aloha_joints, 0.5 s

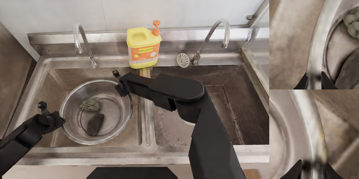R joints -73 2 111 -51 -96 -13 49, 558 27 108, 18 15 -97, 61 -79 -1, 26. L joints 19 -56 -39 109 90 58 -42, 380 335 130, 35 -12 -93, 42 -87 27, 15. Camera 154 -41 836, 50 1 -87, -1 -100 -2
[0.329, -0.971, -0.677, 1.905, 1.566, 1.006, -0.735, 0.15, -1.273, 0.035, 1.930, -0.894, -1.681, -0.225, 0.854, 0.26]

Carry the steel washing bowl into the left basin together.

[0.292, -0.983, -0.706, 1.866, 1.534, 0.963, -0.700, 0.00, -1.246, 0.023, 1.914, -0.908, -1.680, -0.237, 0.802, 0.00]
